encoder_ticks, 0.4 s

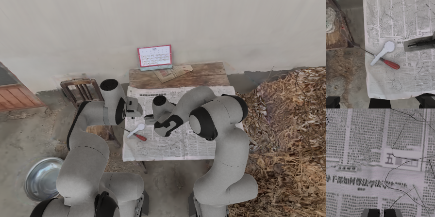R joints 6 27 23 -133 -29 157 91, 432 50 59, 3 0 -100, 16 -99 1, 4. L joints 0 -39 0 -158 0 121 45, 337 230 314, 3 -1 -100, 0 -100 1, 78. Camera -139 -2 1208, 51 3 -86, 2 -100 -2
2120,2351,2313,534,1713,3831,3078,4,2043,1608,2054,254,2044,3420,2562,78

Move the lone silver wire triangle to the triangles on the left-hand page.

2082,2296,2309,436,1728,3878,3088,6,2043,1608,2054,254,2044,3420,2562,78
